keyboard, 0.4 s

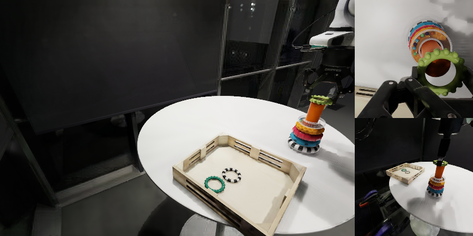R 480 237 541, -2 100 -1, 79 1 -61, 65. Camera 444, -2 47 88, 100 4 0

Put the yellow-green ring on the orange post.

> x20
